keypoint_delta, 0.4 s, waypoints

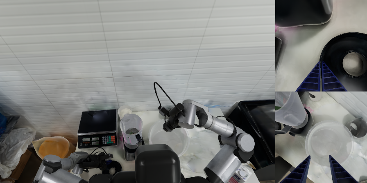R 174 811 432, -22 92 31, 73 -6 68, 44. L -232 1197 336, 58 78 24, 24 12 -96, 6. Camera 1222, -1 74 67, 100 2 0

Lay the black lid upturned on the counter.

R500501500496499497503499503 L500507499506502481496497520
